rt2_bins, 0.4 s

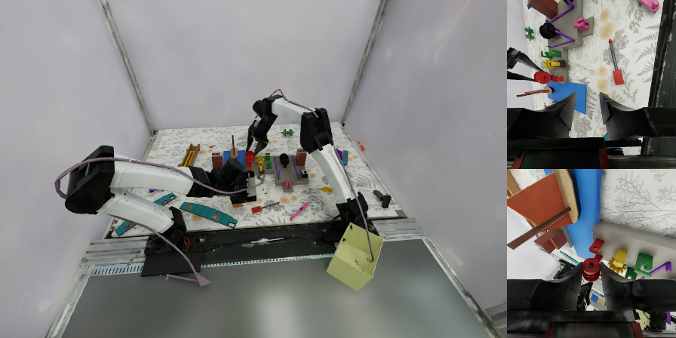R 392 21 89, -6 49 -87, -6 -87 -49, 35. L 158 51 92, 45 -65 -61, -82 -3 -57, 51. Camera -381 67 707, 73 -6 -69, -8 -100 0

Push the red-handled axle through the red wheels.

0 128 128 128 128 128 128 255 112 132 109 98 176 136 106
